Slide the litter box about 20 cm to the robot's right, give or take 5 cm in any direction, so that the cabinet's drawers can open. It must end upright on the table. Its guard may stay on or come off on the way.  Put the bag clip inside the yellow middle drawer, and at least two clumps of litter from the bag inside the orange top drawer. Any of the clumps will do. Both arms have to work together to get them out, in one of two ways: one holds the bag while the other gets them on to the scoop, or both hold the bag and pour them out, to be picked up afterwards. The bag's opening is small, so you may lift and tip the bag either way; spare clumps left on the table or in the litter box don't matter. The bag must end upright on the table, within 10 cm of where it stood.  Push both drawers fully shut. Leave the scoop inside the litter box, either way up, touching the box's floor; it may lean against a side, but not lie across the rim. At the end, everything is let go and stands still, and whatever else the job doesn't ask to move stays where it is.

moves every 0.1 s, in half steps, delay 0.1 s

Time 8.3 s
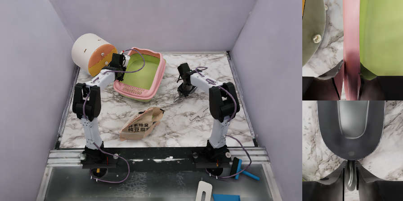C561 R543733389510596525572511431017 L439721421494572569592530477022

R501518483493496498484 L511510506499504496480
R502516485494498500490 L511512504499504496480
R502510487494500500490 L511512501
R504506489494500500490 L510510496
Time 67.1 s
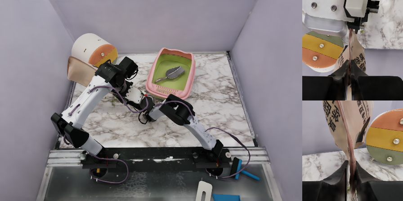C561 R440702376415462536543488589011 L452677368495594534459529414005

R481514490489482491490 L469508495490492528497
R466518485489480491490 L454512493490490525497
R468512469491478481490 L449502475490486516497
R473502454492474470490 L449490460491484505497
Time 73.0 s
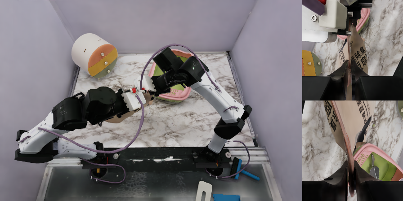C561 R496660348439579508465465587010 L477644333567542561542546422006

R549498495537500460491 L535546480532488467495
R554504501541500456491 L542556484534482460495
R554510504541498456491 L546562489533480458495
R549514502537494460492 L545562490527478455495
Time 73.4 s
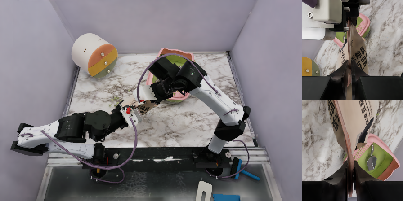C561 R502662343457589518455462581009 L481653327573517566552550431006

R541520499531490465492 L540566489523478456495
R526524488519486473492 L529568485517478459495
R511526480510482481492 L517570483510480460495
R486520462503494492492 L487556476505492466495
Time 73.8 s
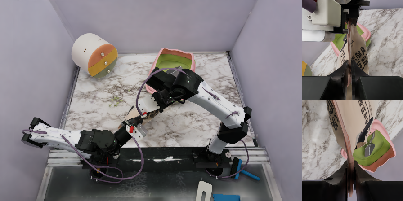C561 R508666342473593526445463574009 L486663323570497572565546439006

R468510445499504498492 L461548470502506475495
R465506451494510502492 L459544477496512483496
R468512464486514499492 L462548493489512491496
R483510483487512498491 L484548506491504502497
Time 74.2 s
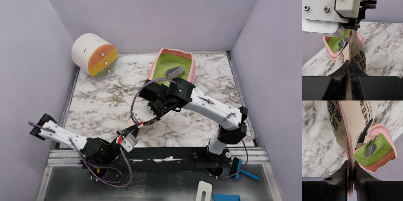C561 R504670335476594526443465574011 L481666317571482568570531435005

R498506489490510495490 L500550506495500510497
R510504484490506495490 L510552502498500515497
R511504485490504495490 L511552501499500514497
R511504485490504495490 L511552501499500514497
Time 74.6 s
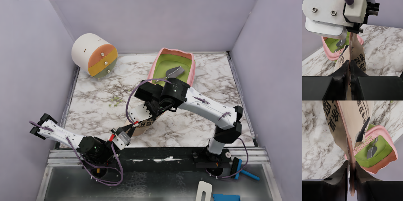C561 R502670336477594526444465575010 L479666318571482568570528434005

R511504485490504495490 L511552501500500516497
R511502485490504495490 L511550501500500516497
R507498486493504498490 L510544502502498517497
R502494490 L505540503503498519497
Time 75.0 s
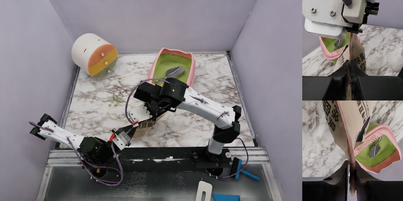C561 R504671335481595524445470578010 L481668318572481567570524432005

R496494493 L503536503504496520497
R493492495498498507490 L498536504506494522497
R490492495499498508491 L497534505507494523497
R489492496499496508491 L497532505508494522497
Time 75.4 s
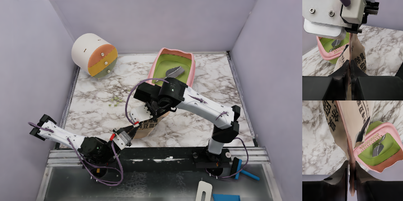C561 R505672334483596523445471579010 L481668317572482567569523431005

R490492498499498508491 L497532505507494520497
R489492499501496507491 L497528505506494519497
R490492498501496507491 L495526504506494516497
R489492499501496507491 L495524504506494516497
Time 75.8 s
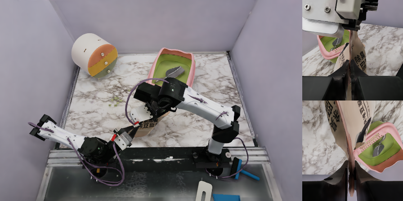C561 R505672334483596523445472579010 L481669318573483567569525432005

R489492499501496507491 L497520503505496514497
R490492498501498507491 L497518503503496513497
R492492499501498507492 L498512501504498510497
R492492499501498507493 L498508501504498507497
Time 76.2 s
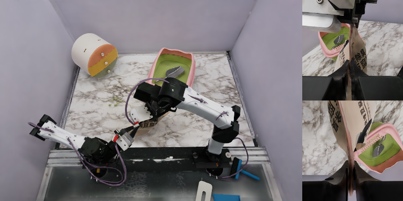C561 R504672334483596523445472579008 L481671318572485568569529433005

R493492501502498506493 L500506500
R493492501502498506493 L500504500
R493492501501498504493
R493492501501498504493
R494492500501498504493
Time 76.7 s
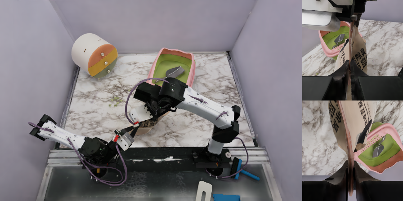C561 R504672334482596523446471579008 L481672318572486568569529434005

R494494500 L502504499
R494496500 L502504499
R494496500
R494496500
R494498500
R494498500
R494498500
R494498500
R496498498
R494498500
R494498500
R496498498
R496510498498498501493 L502514499498502501497
R496522498496498498493 L502526499497502500497
R496534498492498497493 L502538499495502497497
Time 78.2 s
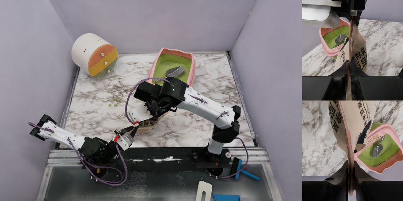C561 R504671334481596523446471579008 L481672318571486569569529434005

R496546498489498494493 L502548499490502495497
R496546498488498495493 L502548499490502495497
R494544500487498498493 L500544500490500495496
R496534501489498499493 L500532500495500497496
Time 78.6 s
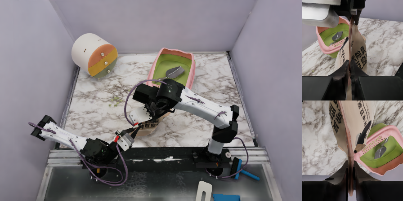C561 R504676334485597520444476579008 L481678318571486569570524432005

R496524501493498501493 L500522500
R499522498492500499493 L502516499
R502522499493500498493 L502512499
R502522499493500498540 L502512499498502501540
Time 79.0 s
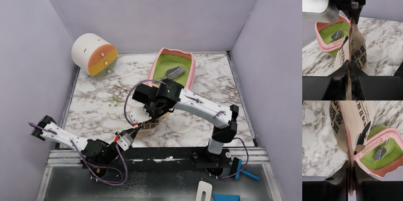C561 R504676334484597519444475579008 L481679318571486569570523433005

R502522499493500498540 L502512499498502501540
R510524499493502495540 L503510497497502500540
R545530512499510477536 L505496493493504492539
R560530520502514469532 L503486495491504487535
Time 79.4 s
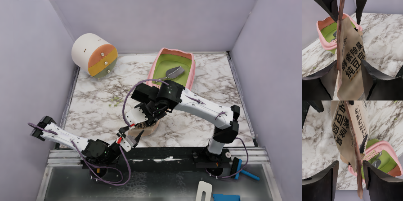C561 R496676331471595513442472577054 L480682319571489570569530434052

R555522521505514472520 L503484495493504485521
R548514519506512476500 L503484497494504487500
R542514514504510478500 L502484499495502488500
R531508508502506485500 L500486500495502491500
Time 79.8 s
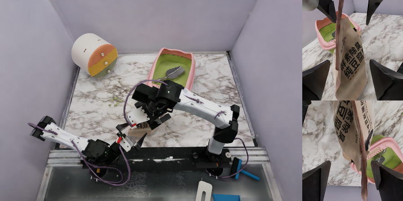C561 R500678333478596514443475578080 L481682318571489569569527433080

R518506503501504489500 L499488498496500493500
R508506501500502494500 L500490500
R500504500 L500494500
R496504498 L500496503
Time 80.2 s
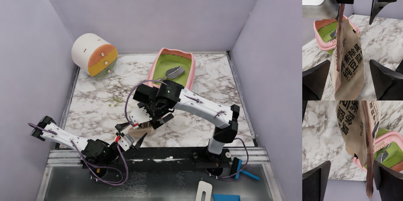C561 R503678333483597516443478579080 L481681318571488569570523432080

R494504500
R493504498
R494504500
R494502500
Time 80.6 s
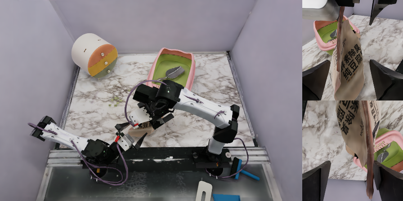C561 R504679333484597516443478579080 L481681318571488569570523432080

R496502501
L498496501
hold
R496498501
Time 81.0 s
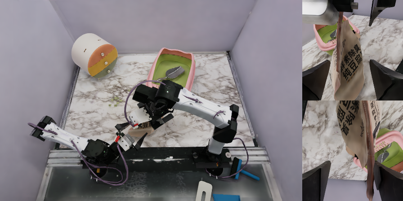C561 R504679333484598516443478579080 L481681318571488569570523432080

R496498501
hold
hold
hold
